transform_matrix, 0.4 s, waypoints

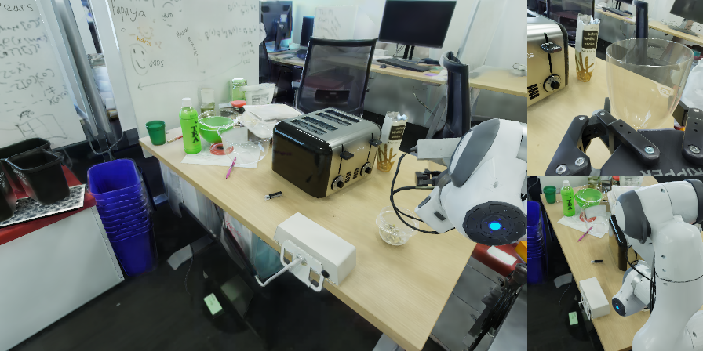R 412 -202 163, 43 -85 -29, -83 -50 24, 77. Camera 238 504 512, 66 -53 -54, -62 -79 1
matrix: 0.351 -0.830 0.435 0.412 -0.137 -0.504 -0.853 -0.202 0.927 0.240 -0.290 0.163; gripper: 0.077

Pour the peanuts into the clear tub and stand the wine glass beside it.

matrix: 0.121 -0.880 0.459 0.423 -0.226 -0.475 -0.851 -0.205 0.967 -0.001 -0.256 0.142; gripper: 0.037
